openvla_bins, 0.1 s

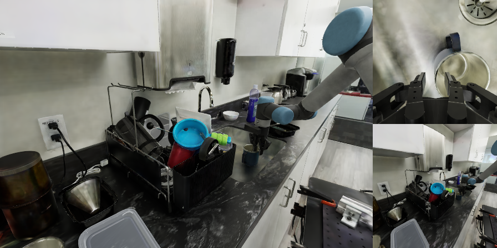R 398 149 1003, 0 93 36, -45 -32 84, 32. Camera 588, 0 -94 -34

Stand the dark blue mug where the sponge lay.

128 128 128 128 128 128 95
